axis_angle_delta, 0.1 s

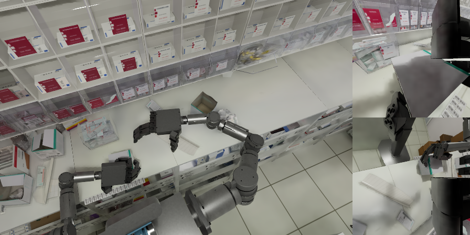R 395 -226 290, -11 8 -99, -92 -38 7, 162, tips -101 2 163, -212 -170 119, -192 -197 120, -51 -80 42, -35 -101 40. L 442 36 104, 79 -10 -61, 9 -96 27, 102, tips -104 16 159, -166 149 133, -134 161 140, -46 83 41, -29 104 41. Camera -79 -64 1305, 48 -24 -85, -45 -89 0

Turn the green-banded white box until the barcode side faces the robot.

right position: -0.1 0.1 0.3; rotation: -0.20 0.78 0.60 0.3; gripper: 16.2; thumb: 0.0 0.0 0.0; index: 0.0 0.0 0.0; middle: 0.0 0.0 0.0; ring: 0.0 0.0 0.0; little: 0.0 0.0 0.0
left position: -0.1 0.1 0.6; rotation: -0.03 -0.06 1.00 6.4; gripper: 8.8; thumb: 0.0 -0.1 0.0; index: 0.1 -0.1 0.0; middle: 0.0 0.0 0.0; ring: 0.0 0.0 -0.1; little: 0.0 0.0 0.0
